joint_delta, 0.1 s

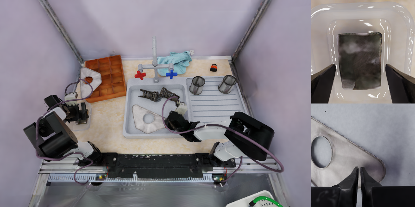R joints 56 82 21 20 22 56, 213 -58 31, 70 36 -62, 1 -87 -49, 6. L joints 40 81 37 -17 19 29, 244 457 36, 55 4 -84, 9 -100 1, 79. Camera -128 -28 855, 49 3 -87, 1 -100 -3

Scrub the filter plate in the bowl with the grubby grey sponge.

R503514493461500499501 L502500490518510507501
